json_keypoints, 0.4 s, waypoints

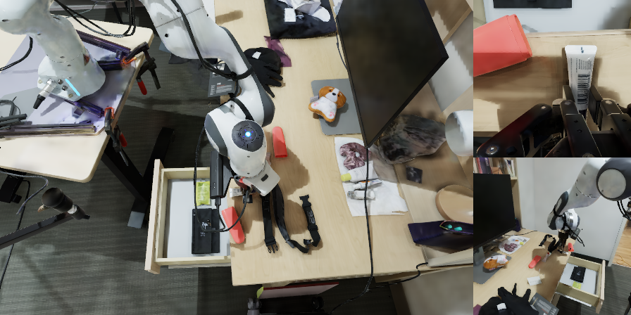R 611 -277 23, 1 1 -100, -22 98 1, 19. Camera 638 -613 919, -8 44 -89, 98 18 0
{"arm": {"points": [609.9, -278.3, 143.0, 615.0, -296.3, 22.8, 606.6, -258.4, 23.1]}}

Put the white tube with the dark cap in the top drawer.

{"arm": {"points": [582.1, -291.6, 192.4, 580.6, -303.1, 72.6, 580.5, -283.1, 72.3]}}
